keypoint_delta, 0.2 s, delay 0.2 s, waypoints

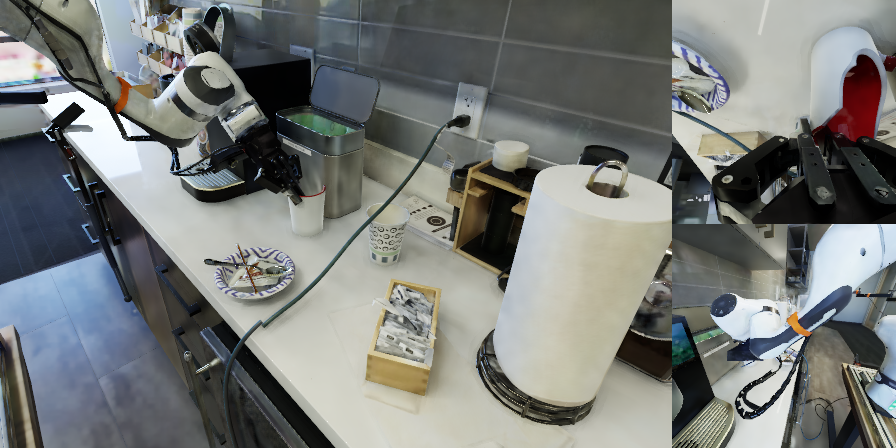R -77 415 766, 58 73 -36, 52 1 86, 13. Camera 520, 1 53 85, 100 -1 0

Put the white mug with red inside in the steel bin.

R501478498505504515491504493
